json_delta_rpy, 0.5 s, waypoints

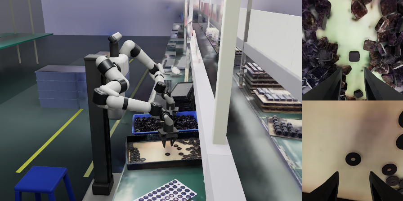R 346 -377 57, -1 0 -100, 91 41 -1, 42. L 352 -43 53, 1 0 -100, -100 7 -1, 31. Camera 373 -1759 824, -8 94 -34, 100 9 0

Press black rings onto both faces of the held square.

{"right": {"position": {"x": 0.1, "y": 0.4, "z": 0.3}, "rotation": {"roll": 0.0, "pitch": -0.2, "yaw": 0.0}}, "left": {"position": {"x": 1.8, "y": 4.0, "z": -3.4}, "rotation": {"roll": -0.2, "pitch": 0.7, "yaw": 1.1}, "grip": 0.35}}
